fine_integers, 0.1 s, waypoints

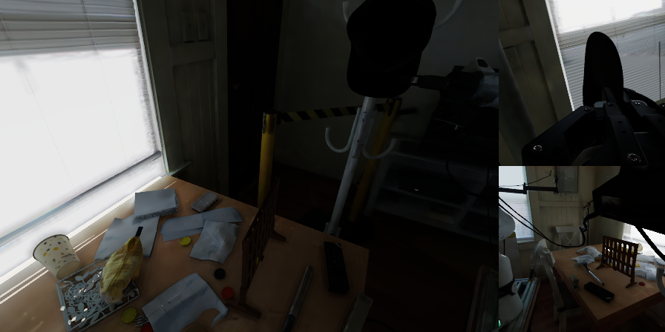R 471 -215 506, 83 55 7, -55 81 19, 8. Camera 288 590 642, 59 -61 -53, -71 -70 3
47146,-21484,50604,-3019,15059,6183,840

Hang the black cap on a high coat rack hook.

46557,-21268,49918,-3126,15033,6315,0
